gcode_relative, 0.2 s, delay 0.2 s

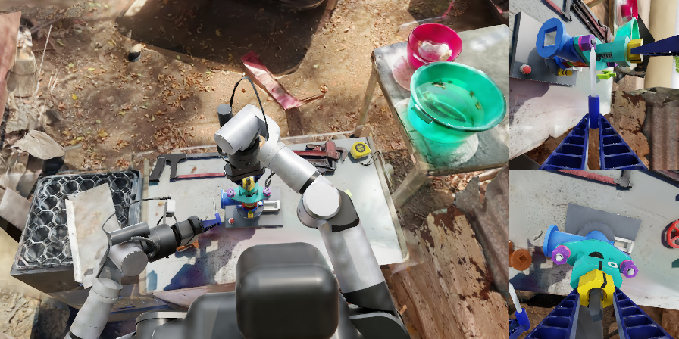R 441 26 254, 0 1 -100, 23 -97 -1, 38. L 327 130 230, 44 -76 -48, 11 -48 87, 13. Camera 18 17 1204, 44 -1 -90, -6 -100 -2

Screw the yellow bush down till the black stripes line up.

T1 G91 G1 X-0.6 Y-0.1 Z0.1 A-0.2 B-0.2 C-21.3 S26.2
T2 G91 G1 X0.0 Y0.0 Z0.0 A0.0 B0.0 C0.0 S0.0
